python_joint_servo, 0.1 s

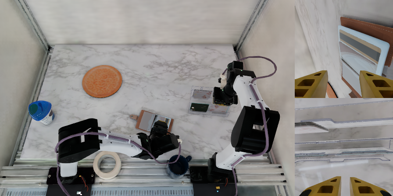R joints -10 92 70 -61 -4 -2, 303 -353 101, 12 4 -99, -17 -98 -6, 9. L joints -78 108 59 -7 -46 45, 198 -80 59, 77 -24 -59, -56 21 -80, 35. Camera -164 -6 944, 51 -2 -86, -1 -100 1
right.servo_j([-0.171, 1.607, 1.225, -1.068, -0.063, -0.030])
right.gripper.move(0.009)
left.servo_j([-1.359, 1.883, 1.036, -0.127, -0.799, 0.794])
left.gripper.move(0.035)

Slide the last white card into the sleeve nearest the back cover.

right.servo_j([-0.212, 1.595, 1.213, -1.054, -0.034, -0.136])
right.gripper.move(0.000)
left.servo_j([-1.377, 1.956, 1.086, -0.146, -0.849, 0.764])
